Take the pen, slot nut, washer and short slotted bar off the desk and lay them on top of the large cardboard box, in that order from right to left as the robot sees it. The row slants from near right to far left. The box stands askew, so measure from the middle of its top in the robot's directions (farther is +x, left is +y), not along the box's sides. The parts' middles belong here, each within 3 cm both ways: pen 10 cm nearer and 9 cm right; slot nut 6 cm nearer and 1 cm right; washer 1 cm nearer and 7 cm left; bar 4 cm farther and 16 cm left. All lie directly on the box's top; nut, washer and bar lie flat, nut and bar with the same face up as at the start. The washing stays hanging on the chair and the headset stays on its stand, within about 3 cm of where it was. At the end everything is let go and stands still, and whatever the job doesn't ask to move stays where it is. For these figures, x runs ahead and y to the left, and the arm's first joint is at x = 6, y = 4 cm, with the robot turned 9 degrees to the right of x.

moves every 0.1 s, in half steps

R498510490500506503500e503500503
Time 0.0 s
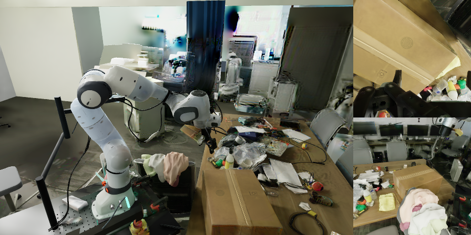C524 R540659495516597516443496582087e416561460

R493536461503524511500e512498505
R483574416508552524500e524496512
R464616368511582535500e539494517
R439648331516608545500e552494521
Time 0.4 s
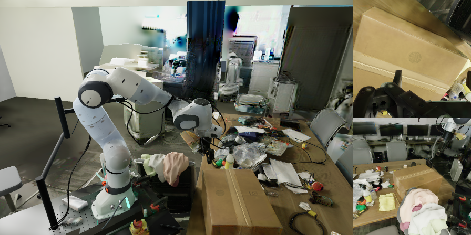C524 R536670482509598516468487594087e420561461

R411666314516628553500e564496519
R383670312516642556500e573498513
R361666324513650556500e577502506
R346652346510650556500e576504497
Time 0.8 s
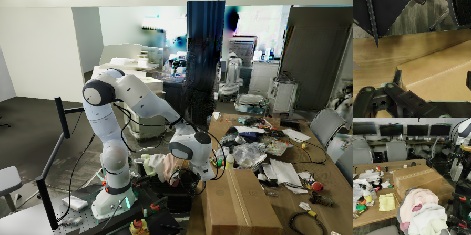C524 R517695453493597524542481589087e429560462

R343634373508642554500e572508490
R354610402505626548500e563508485
R379584431501604540500e552508485
R418556459501574528500e535506489
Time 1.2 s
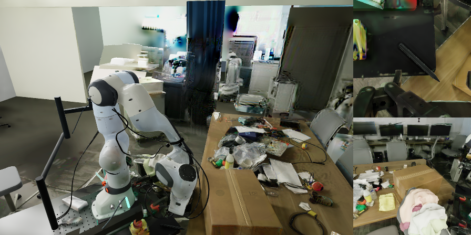C524 R494712438487593534588496546087e437561461

R458530480499544516500e520504494
R487514493499524507500
R503504500499514501500
R507502501499508499500
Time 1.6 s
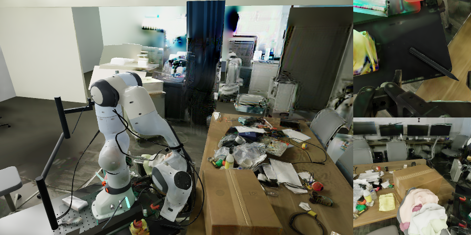C524 R490714436486592536594501535087e440562460

R507502501499506499500
R507502501499506499500
R504502501
hold
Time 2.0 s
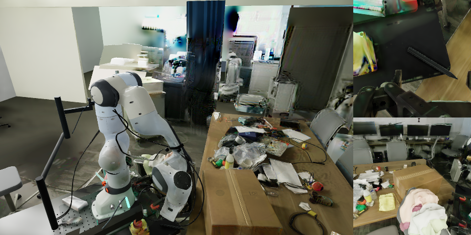C524 R490714436487592536594500533087e440562460

hold
hold
hold
hold
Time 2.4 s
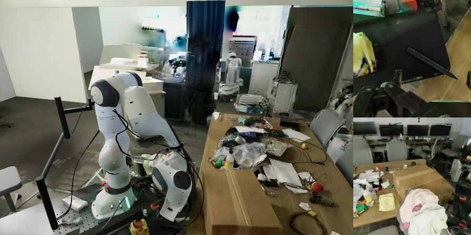C524 R490715436487593536595500533087e440562460

hold
hold
R503506503500482500460
R506514505500466500460
R509522505501450501460
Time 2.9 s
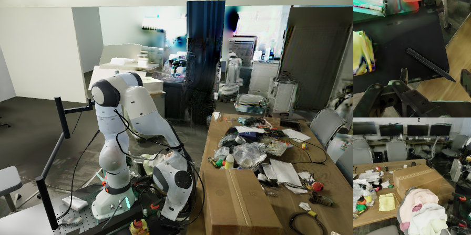C524 R491715438485592535592499539069e441562460

R510528501500442503460
R511530497500438503463
R512530492499436504472
R511530491499436504481
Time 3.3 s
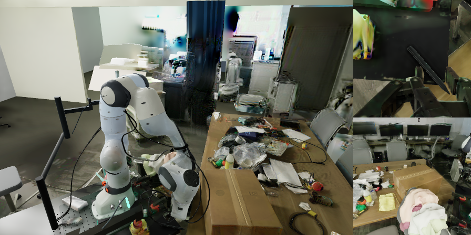C524 R492719440476592530578499563032e449564462

R512530490499436504490
R512530492502436504500
R512528492502436504500
R511520491500452503500
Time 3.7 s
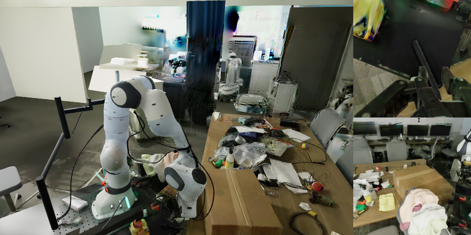C524 R493723440468592523557500582027e456566464

R512520490500456503500
R511518491500456503500
R511516491500458503500
R511516491500458503500
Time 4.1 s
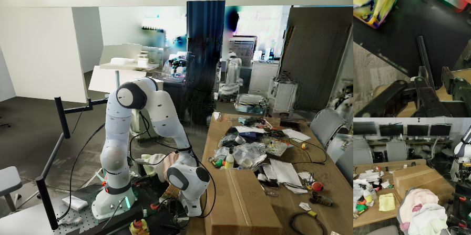C524 R494725441464592516541500591027e460568466

R512518492502456504500
R512518492502456504500
R511514491500466503500
R508510491501478501500
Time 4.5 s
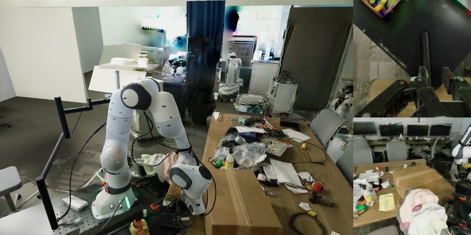C524 R495728441461591510526500597027e463569467

R507504490501486501500
R505500488501490501500
R507498490501492501500
R507498490501492501500
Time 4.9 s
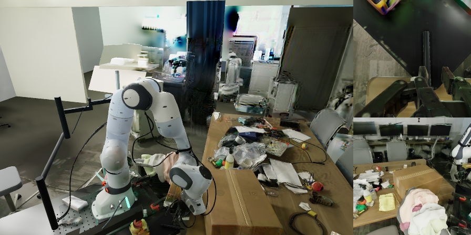C524 R495728441461592509523500597027e463569468

R505500491501494501500
R501500493
R498500496
R496500499
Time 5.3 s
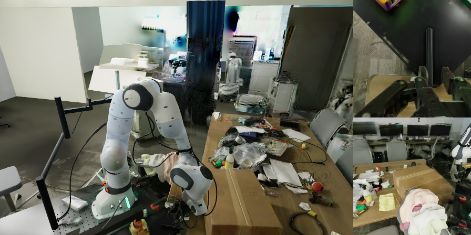C524 R496728440461592508520500598027e464570468

R497498500
R496496502
R497496503
R497496503
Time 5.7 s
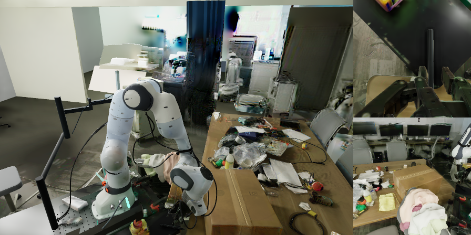C524 R496728439460591509521500598027e464570467

R500496503
hold
hold
R490514505
R482530508
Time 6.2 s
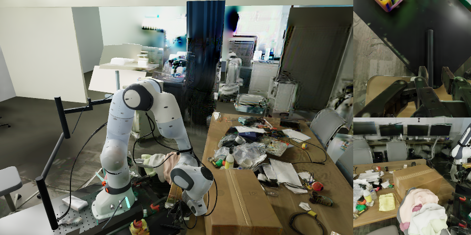C524 R495728440459591509520500598027e465570467

R478542509
R476550508
R482548505
R487540502
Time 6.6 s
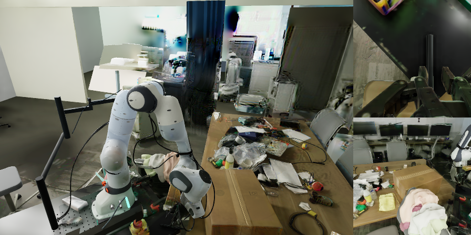C524 R492733441458590509520500598027e468572468

R492530500
R496524502
R499518501498502493500
R499516501498502493500
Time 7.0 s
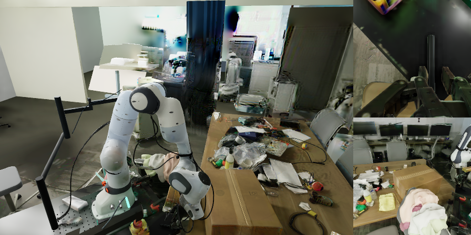C524 R492735441458590509520500598027e470573468

R499514501498502493500
R497512500
R497512500
R497512500
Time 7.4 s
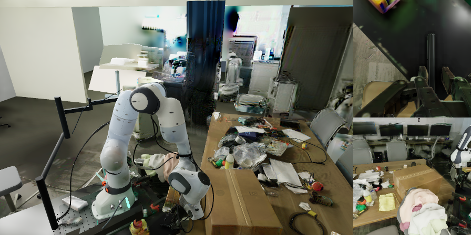C524 R492736441459591509520500598027e470573468

R496510502498500496474
R497508500499500499474
R500504500500500500477
R501500501500500500487
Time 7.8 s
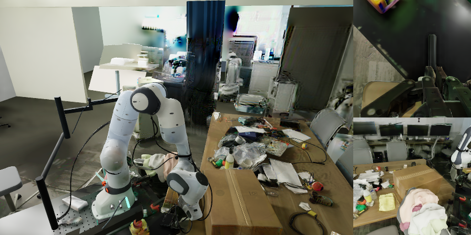C524 R491737441460591508521500598009e471574468

R503500500500500500491
R503500500500500500491
R511476502500500500491
R521452503
R547414508
R567380516
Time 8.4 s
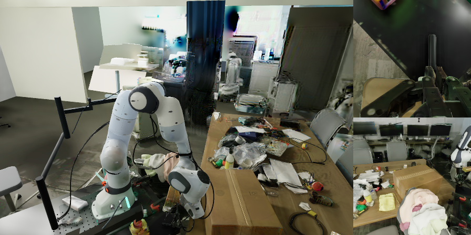C524 R493735441460591508520500598009e469573468

R556392514
R533420512
R506452505
R490474499497502506491
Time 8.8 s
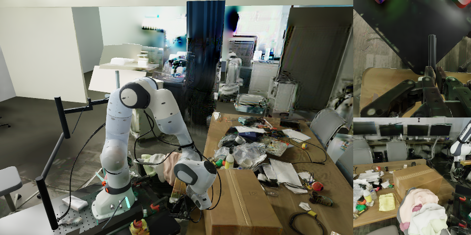C524 R502723443463592510520498598009e461568468

R487482496496502507491
R487484496496502507491
R493484499497502506491
R499486501
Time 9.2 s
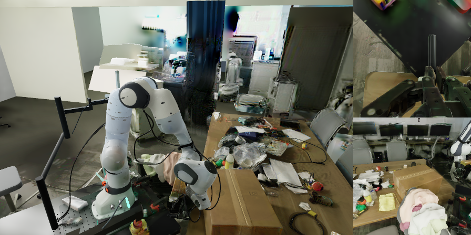C524 R500722443460591509520500598009e460568468

R503488500
R504492498
R504498498
hold
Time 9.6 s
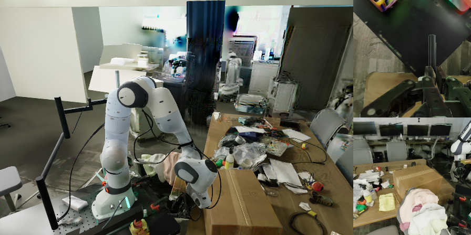C524 R500721443460591509521500598009e459567468

hold
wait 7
R529502507500508500491
R557502518500516500491
R583502525500522500491
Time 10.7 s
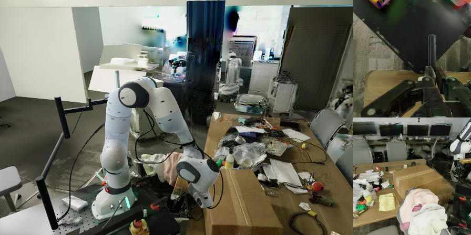C524 R504720444461591510525500597009e460568468

R596506529499526501491
R600508530500528503491
R599510529500528503491
R599512529500530503491
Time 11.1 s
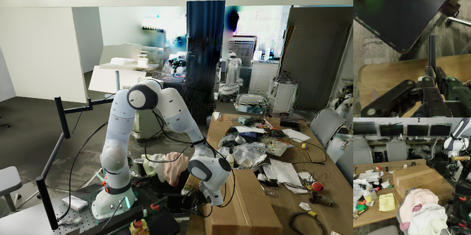C524 R518720449463592515537500593009e467571470

R600512528500530503491
R599510526500530503491
R600510528501530501491
R601510526501530501491
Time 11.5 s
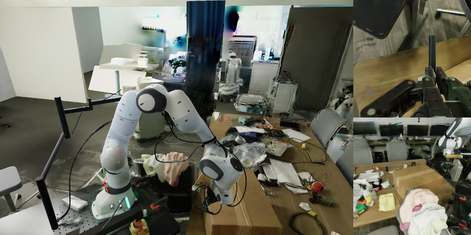C524 R531720452465591520549500587009e474576472

R601510526501530501491
R600510525501530501491
R601510523501530501491
R601510523501532501491
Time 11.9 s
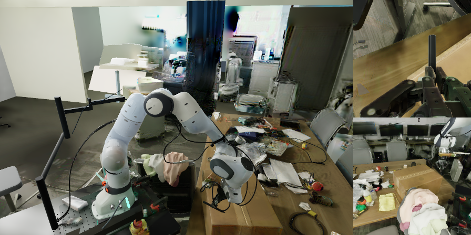C524 R547720458468592525562500579009e481582473

R603508522501532501491
R604508523501532501491
R603508522501532501491
R604512520504530501491
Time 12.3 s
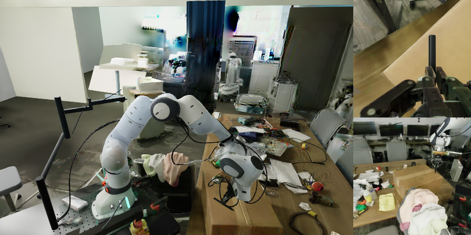C524 R561720462472592528572501569009e487588474

R604516520504530501491
R605518519504530501491
R597540516504524501491
R588558514503518500491
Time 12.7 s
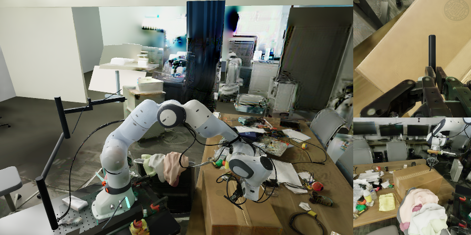C524 R574722466476592531580501560009e493596474

R581572513503512500491
R557574506504508501491
R538568500504506501491
R524552495504506501491
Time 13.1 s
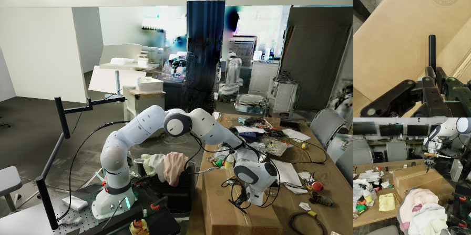C524 R581732468475592531581502558009e499606474

R517538494504506498491
R515522495504506498491
R515514495504506498491
R514508497506506497491
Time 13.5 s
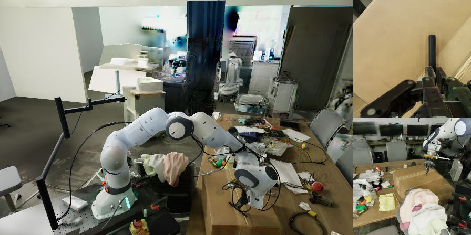C524 R581736468475592531581502558009e501610474

R513508495506506497491
R510506495504506498491
R510504495504506498491
R510504495504506498491
R508504497504506498491
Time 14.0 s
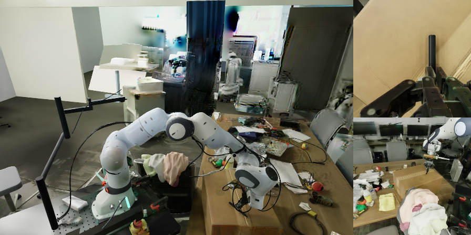C524 R582736468475591532582502557009e501611473

R507504496503504497515
R506502497501502499515
R504502498501502499515
R504502501501500499512
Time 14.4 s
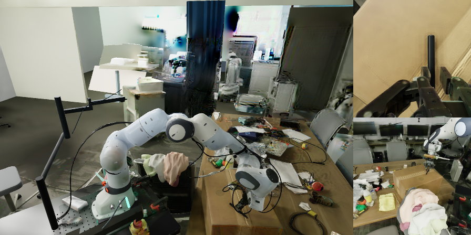C524 R583736467476591534583500556023e501611472

R504476498
R505450494
R511412480
R512378467
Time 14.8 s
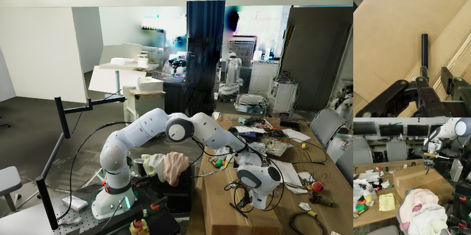C524 R586731467478591535583499556024e501610471

R505394469
R493426475
R484462485496498504500
R479488494495498506500
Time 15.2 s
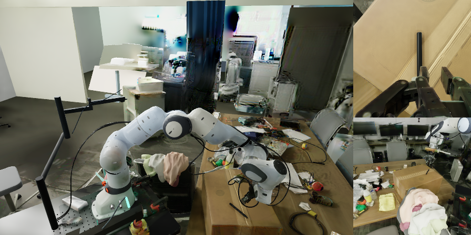C524 R588721464479591536583497555024e499606470

R479496497495498506500
R479496497495498506500
R483496498496498504500
R486494501
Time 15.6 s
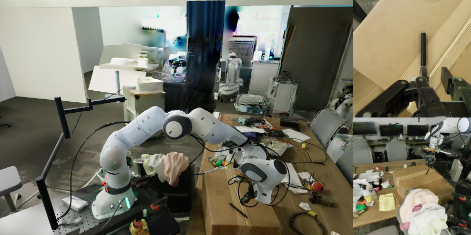C524 R587721463477591535583499556024e499606470

R489494500
R492494500
R494492497
R497494497
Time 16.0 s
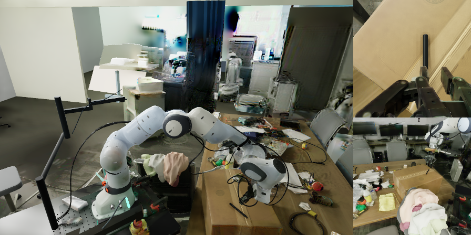C524 R586721463476591534583501556024e499606470

R499496499
hold
hold
hold
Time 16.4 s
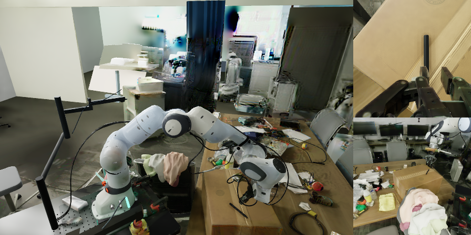C524 R585720463477591534583501556024e498605470

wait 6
R499502504e499498501
R487502520501494501500e496490507
R466500545503488503500e488478516
R438498573506478505500e478462526
R409494598507470507500e466442537
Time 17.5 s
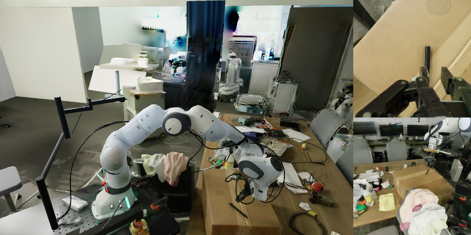C524 R581721470472590534579502561024e497603473

R378488619507462510500e453426541
R350484631509456511500e439414545
R321482637512450511500e428404545
R297480633512446511500e414398543
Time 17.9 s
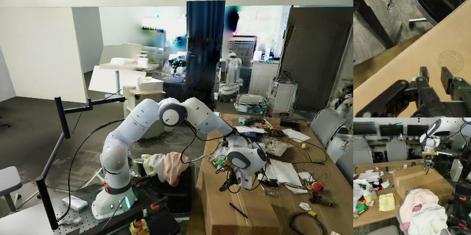C524 R560720490457585530563505577024e491594480

R272478621512440511500e404396539
R253476606510436510500e394396532
R241474587510434510500e385398524
R236474563510434510500e380404514
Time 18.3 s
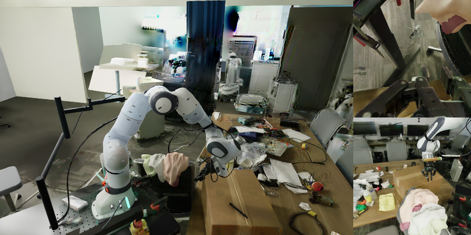C524 R528719507442579519538506592024e480583487

R239474536510434510500e378412504
R253474510510436507500e380420494
R272476487510440507500e384430487
R298478470509444505500e390440483
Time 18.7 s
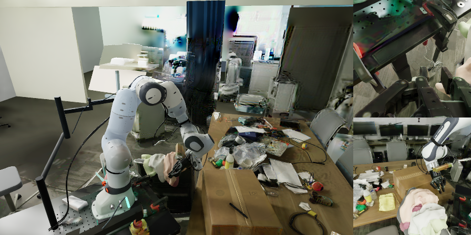C524 R484716512430571498501504600024e464571489

R329482461509450503500e400450478
R364486461508458500500e414458478
R401488465507468498500e428468477
R441492475507478496500e448478479
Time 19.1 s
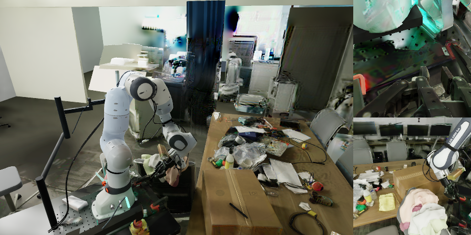C524 R461714506429568483479502598024e453566487

R478494488507488496500e465486484
R501496499507494493500
R514498505505498494500
R519500506505498494500
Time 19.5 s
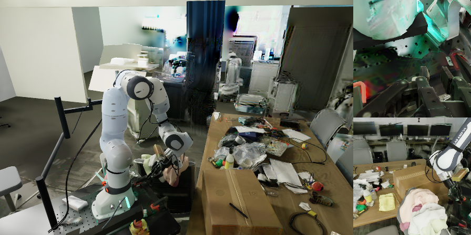C524 R458714504429568482476501597024e450565486

R519500506505498494500
R519500506505498494500
R516498507
R510498504
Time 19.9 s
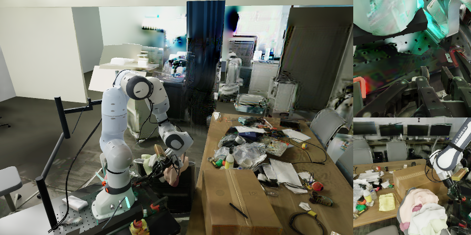C524 R459714505431570482475500597024e449565486

R506498503
hold
hold
hold
hold
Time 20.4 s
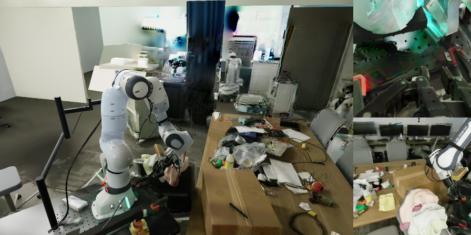C524 R460713505431571483475500597024e449564486

R479512513501492496476
R463522525503486491476
R447528533502482489480
R451520529503488491490
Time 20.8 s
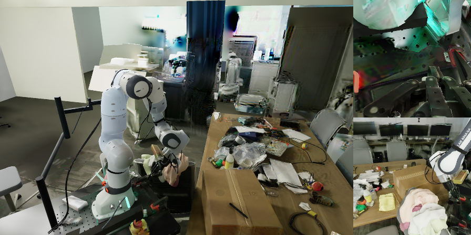C524 R457716507435573479469499595001e448564487

R456516527501492493500
R464512524501496493500
R467510524501498493500
R468508522501498493500
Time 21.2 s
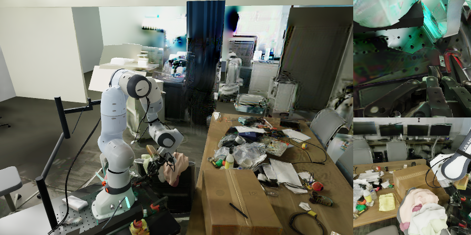C524 R452719511440576475461499592000e446564489

R470506521501500493500
R472506518500500494500
R474504517
R474506517500502494500
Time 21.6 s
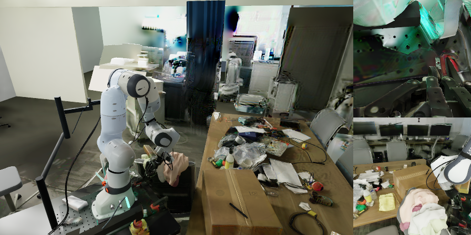C524 R450720512442577474458499591000e445564490

R475506515
R478504512
R483500509
R488498508
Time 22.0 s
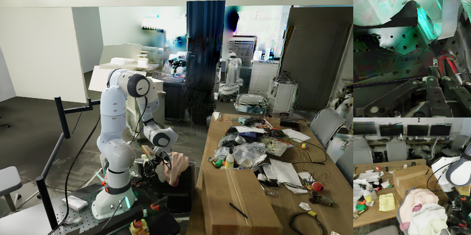C524 R448721513444578474457499590000e444564490

R489498509
R489498509
R488498508
R490498505
R494498503
